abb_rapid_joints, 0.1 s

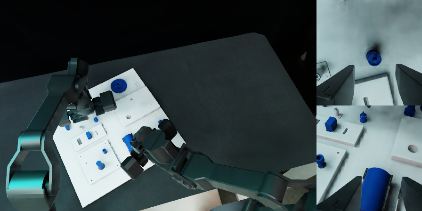R joints 45 83 35 14 9 5, 296 12 103, 69 48 -55, 57 -82 1, 30. L joints -14 124 101 -58 0 -19, 438 145 57, 14 -4 -99, 10 -99 6, 32. Camera 20 -1 807, 47 -10 -88, -23 -97 -2
T_ROB_R: MoveAbsJ [45.4,83.2,35.4,13.8,8.7,5.5], vmax, fine, tool0;
T_ROB_R: g_MoveTo 30.3;
T_ROB_L: MoveAbsJ [-13.5,123.8,100.5,-58.3,0.3,-19.2], vmax, fine, tool0;
T_ROB_L: g_MoveTo 31.6;

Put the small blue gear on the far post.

T_ROB_R: g_MoveTo 29.9;
T_ROB_L: MoveAbsJ [-16.8,126.9,102.0,-45.1,-0.1,-7.8], vmax, fine, tool0;
T_ROB_L: g_MoveTo 32.0;
